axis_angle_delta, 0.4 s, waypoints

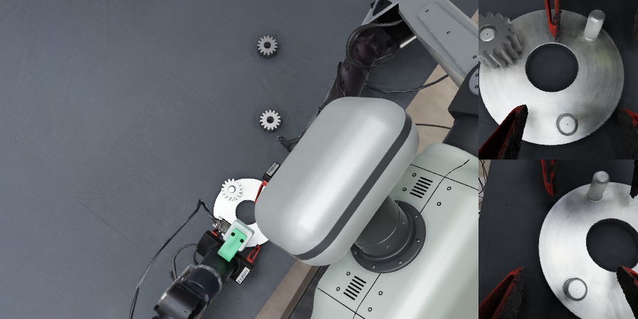R 174 1 29, 1 67 -74, 100 -2 0, 67. L 197 91 28, -2 -67 -74, -100 2 1, 67. Camera 166 137 1205, 10 -14 -98, -81 -59 0

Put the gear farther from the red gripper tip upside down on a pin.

right position: 0.1 -0.2 0.5; gripper: 6.8
left position: 0.2 0.2 0.5; rotation: 0.07 -0.99 0.09 0.7; gripper: 6.8
